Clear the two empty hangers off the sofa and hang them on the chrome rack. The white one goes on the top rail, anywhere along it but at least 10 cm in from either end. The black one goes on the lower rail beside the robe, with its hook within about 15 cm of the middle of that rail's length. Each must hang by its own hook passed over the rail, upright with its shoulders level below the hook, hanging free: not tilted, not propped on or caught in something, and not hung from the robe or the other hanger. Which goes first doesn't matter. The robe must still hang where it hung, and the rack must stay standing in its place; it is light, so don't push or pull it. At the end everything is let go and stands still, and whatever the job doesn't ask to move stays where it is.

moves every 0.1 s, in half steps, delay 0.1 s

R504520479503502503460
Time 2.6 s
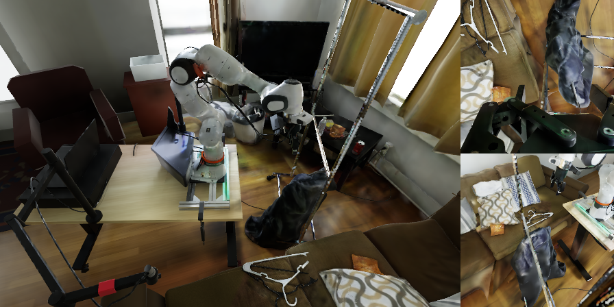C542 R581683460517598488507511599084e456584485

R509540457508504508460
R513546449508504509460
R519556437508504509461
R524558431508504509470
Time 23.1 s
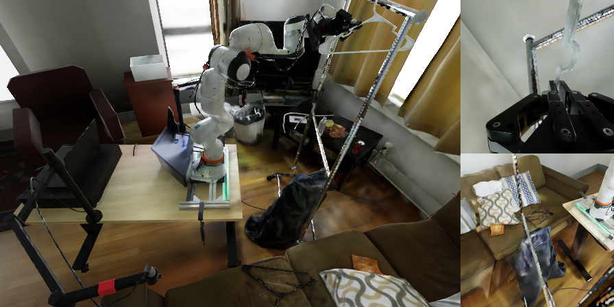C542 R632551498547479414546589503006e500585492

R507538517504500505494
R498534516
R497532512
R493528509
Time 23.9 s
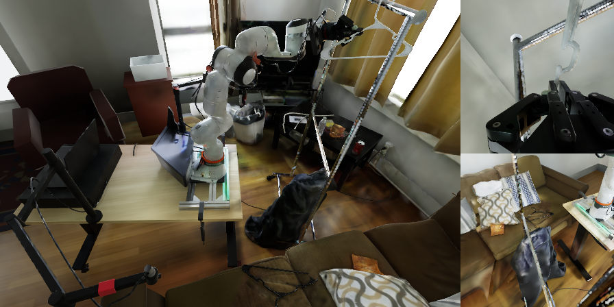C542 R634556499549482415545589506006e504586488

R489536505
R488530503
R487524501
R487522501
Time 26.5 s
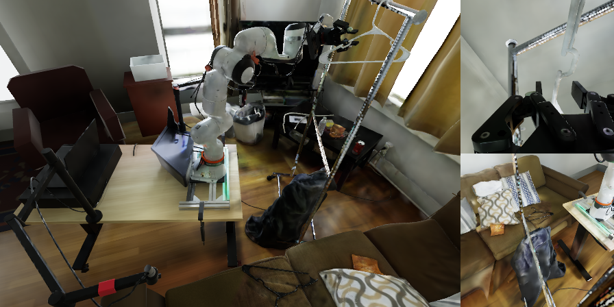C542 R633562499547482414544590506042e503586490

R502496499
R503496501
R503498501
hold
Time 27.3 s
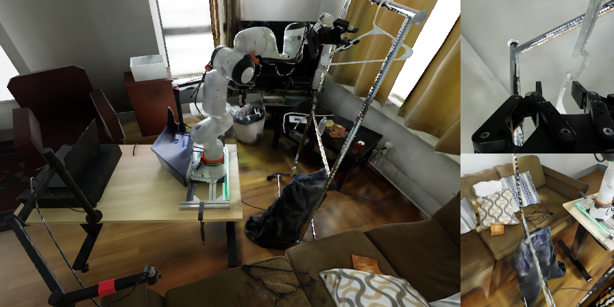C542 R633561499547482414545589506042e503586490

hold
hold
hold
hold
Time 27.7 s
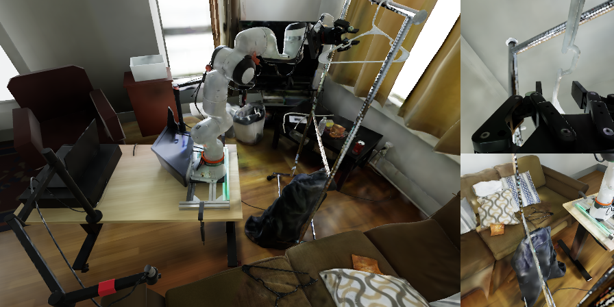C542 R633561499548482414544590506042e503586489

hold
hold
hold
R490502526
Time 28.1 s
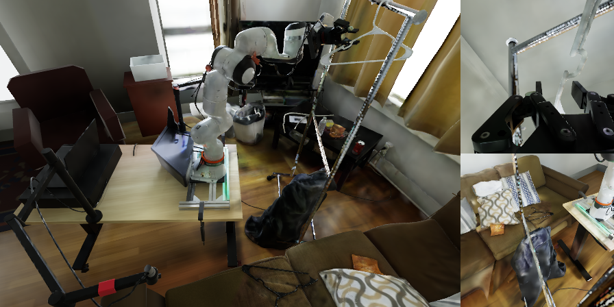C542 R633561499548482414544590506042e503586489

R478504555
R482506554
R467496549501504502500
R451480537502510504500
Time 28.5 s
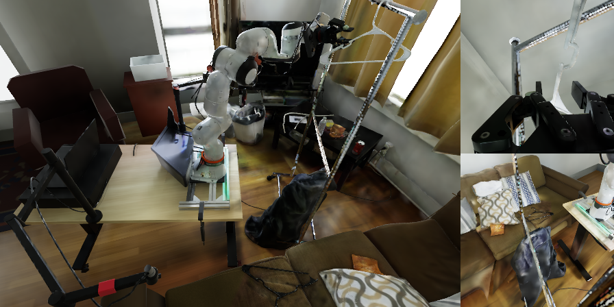C542 R630561506547482414544590505042e505586490

R454476524502512504500
R431456497506520504500
R412440468508528508500
R409436450511530506500
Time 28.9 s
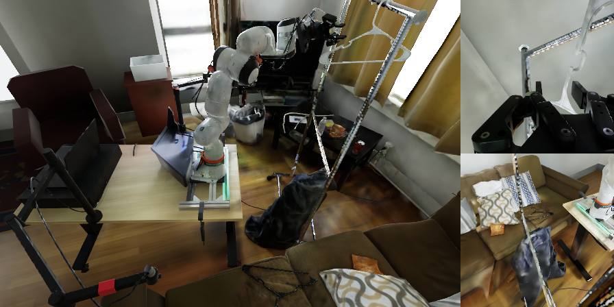C542 R621558509541483410543590503042e506587492

R411440445512528508500
R411450447514524507500
R429464461511518506500
R429470457513518505500
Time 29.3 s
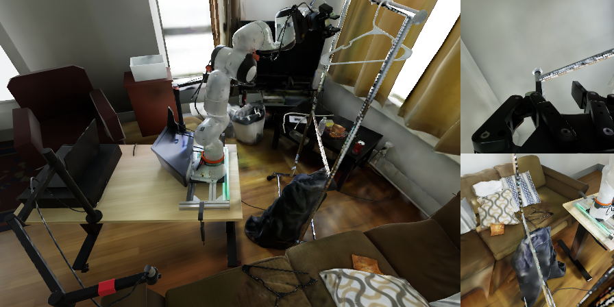C542 R609550502528491404539592502042e503586494

R426476450515518504500
R420478437518520505500
R431478447514516503500
R434484444516514502490
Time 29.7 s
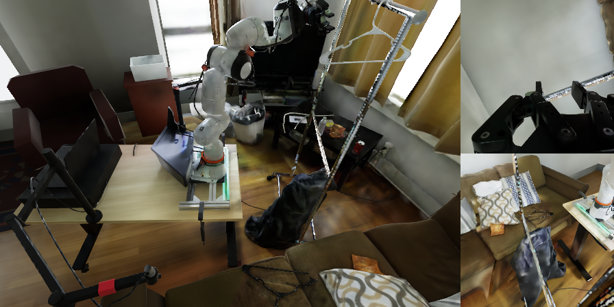C542 R600547494519500402536593507042e498585496

R439496439520512500490
R438502429522512501493
R448496442517510499500
R454506439521506498500
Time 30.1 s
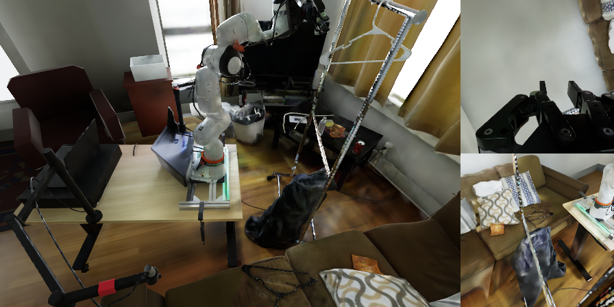C542 R592548485512512401535592516032e490584499

R461522436525504498500
R462534427530504498500
R470526446521504498500
R475536448520500496500
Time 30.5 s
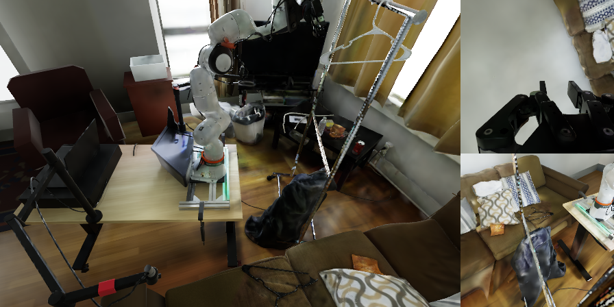C542 R587551475509527404535589528032e483583501

R481550447524498494500
R481562436528498494500
R480546450521500493500
R484550448523498492500
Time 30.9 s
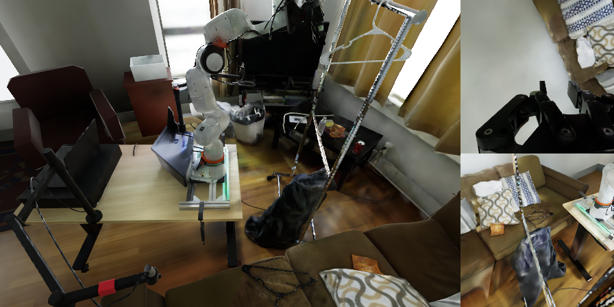C542 R585557466509539409535585540032e478583500

R488560448525496491500
R490570441530496489500
R488554453522498490500
R489558450524498490500
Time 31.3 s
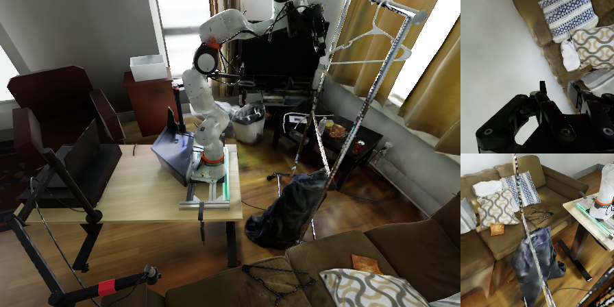C542 R585565458511551415536578551032e473583499

R492564451526496489500
R493574444532494488500
R491558454526496489500
R490560452526496491500
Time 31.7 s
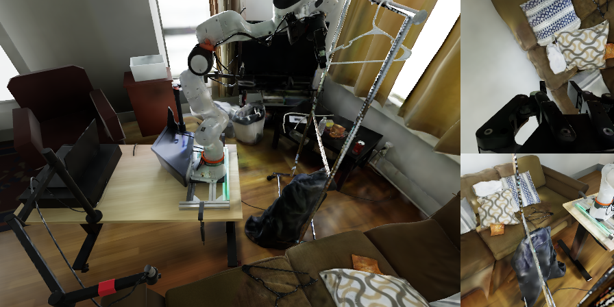C542 R586573450514562423537570562032e469583497

R493564453528494490500
R494574446532494488500
R492558456526496489500
R491560454528496488500
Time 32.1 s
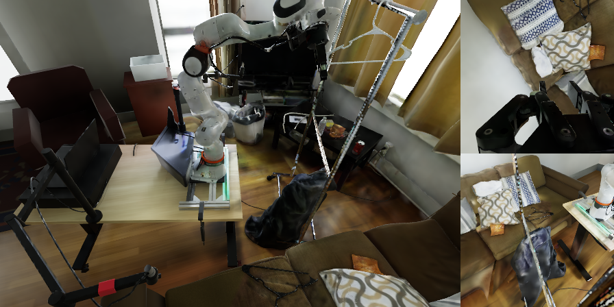C542 R586582442516571432536560571032e466583495

R493562455529494487500
R495570450534494487500
R493556459528496488500
R494556457529496487500
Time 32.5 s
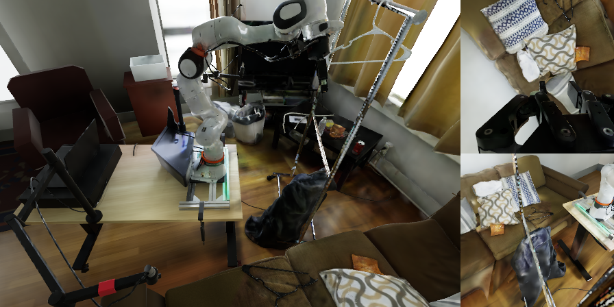C542 R586591434520580443536549580032e464583493

R496560456531494486500
R495568450536494487500
R495552459528496488500
R497554458529498487500
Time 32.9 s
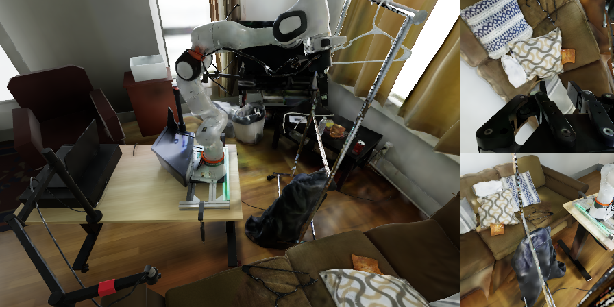C542 R586600426523587455534536587032e463583490

R504556459531496486500
R507566451533496486500
R507554456527498486500
R505556452527500486500
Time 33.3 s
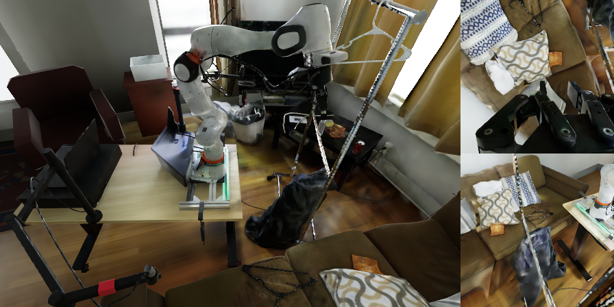C542 R586609419526591468532523592032e463583487

R506558454529500487500
R504566450531498486500
R504552455525500487500
R503556453525502487500
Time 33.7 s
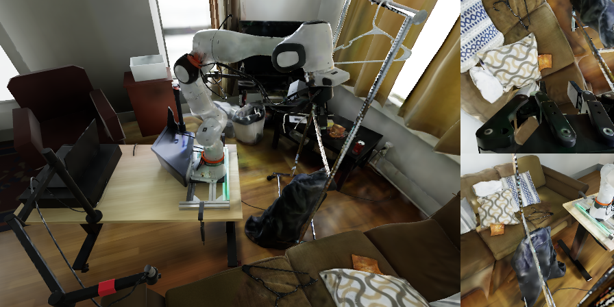C542 R586618412528594481530510595032e466582483

R504558455525502487500
R504566450527502486500
R502554455520502487500
R502558454520504487500
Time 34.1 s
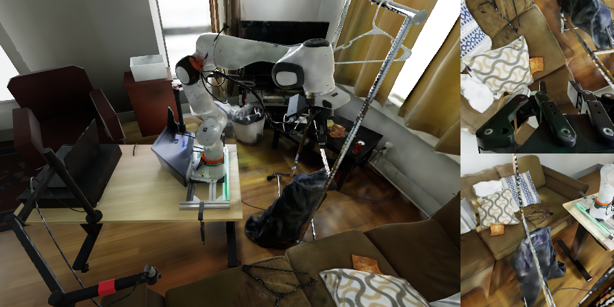C542 R586628405530595492529499596032e469582480

R502560454520504487500
R501568452520504487500
R501554456517504488500
R500558454516506487500
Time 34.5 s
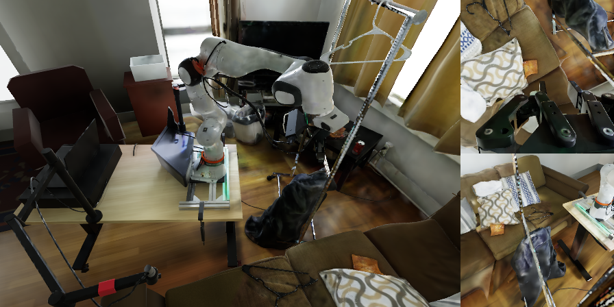C542 R586638399532595501527490596032e473582477

R500562454516506487500
R498570451516506487500
R496558456512508488500
R495562454510508489500
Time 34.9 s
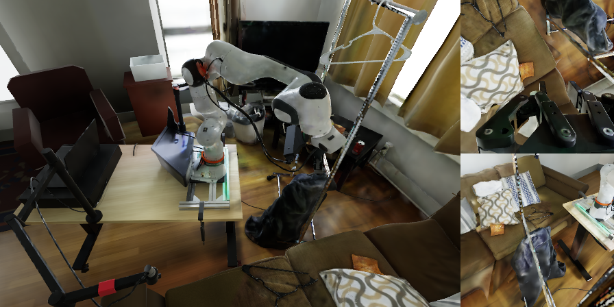C542 R585649393534594508526482595032e478582474

R496564456510508489500
R493572453510510489500
R492560458509510490500
R489564455506510489500
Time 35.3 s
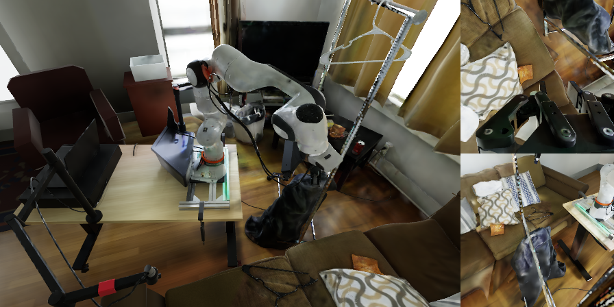C542 R584659388535593512525478594032e483583471

R489566455506510489500
R486574452506512489500
R485562456504512489500
R483566455502514490500
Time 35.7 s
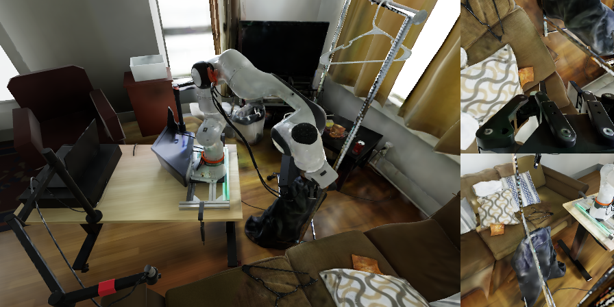C542 R583670384536592515525475593032e489584468

R482570453500514491500
R479578452500514489500
R480564459500514491500
R477568458499514492500
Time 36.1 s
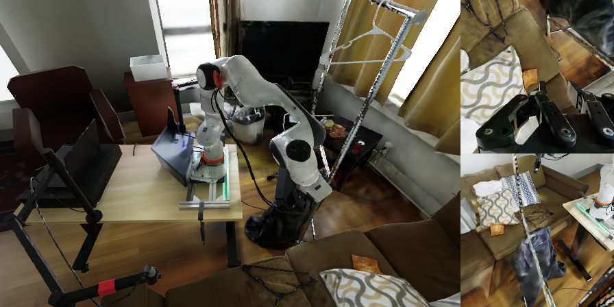C542 R582681380538591515526474593032e494585466

R475570458496516491500
R475578457494516492500
R474564461497516493500
R472568462495516493500
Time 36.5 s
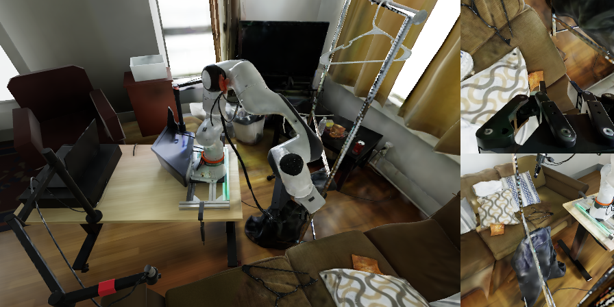C542 R580693376539591512527476593032e499587464

R472570460494516492500
R471578458492516492500
R473566464494516492500
R472570462493516494500
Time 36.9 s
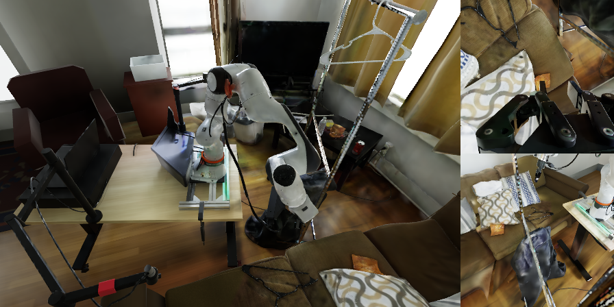C542 R577704373540591509529478593032e504589461

R472572460492516492500
R469580459492516492500
R471566463493516494500
R468570462493516494500
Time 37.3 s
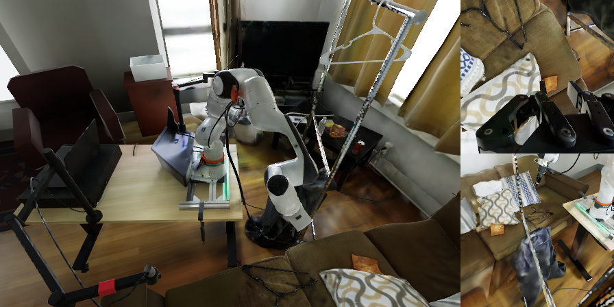C542 R575716370541591505530481593032e510593458

R469572459493518494500
R467578455492518492500
R469564459493516494500
R468568457492516497500
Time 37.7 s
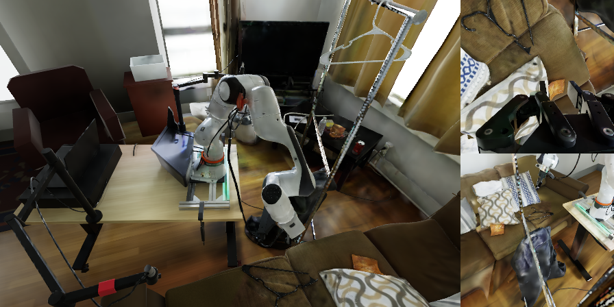C542 R573727367542591502532483593032e516597454

R470570452491518495500
R471576449491518493500
R472564451491518495500
R471568449492518497500
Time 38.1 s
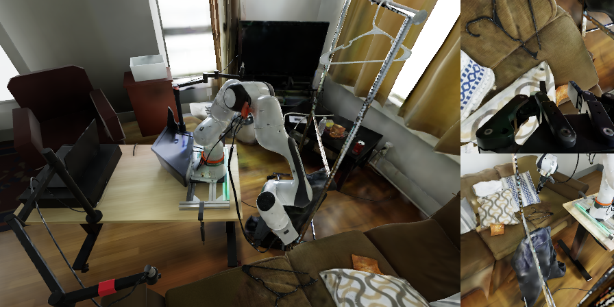C542 R570739365543590498534485593032e520602449

R472570447491518495500
R472578445489518496500
R471564449491516495500
R469568448492518497500
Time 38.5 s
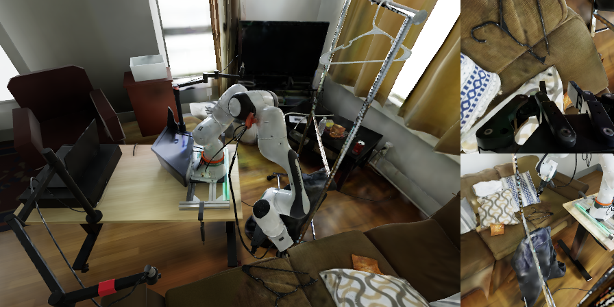C542 R568750362544590495536488592032e524609444

R468572446489518496500
R466578443489518496500
R469564448492518497500
R467570449492518497500
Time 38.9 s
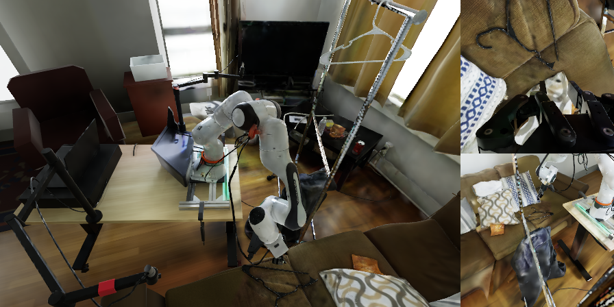C542 R565761358544589491538490592032e527617438

R468572446490518498500
R465580445488520497500
R467566449490518498500
R464570448490518498500
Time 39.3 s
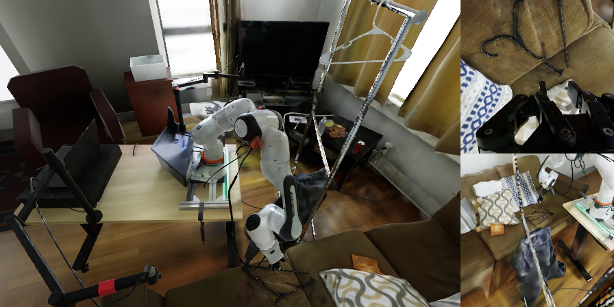C542 R563773355545588487540493592032e530625433

R465572445490518498500
R464578443490520498500
R467564449492520497500
R465570450492520497500
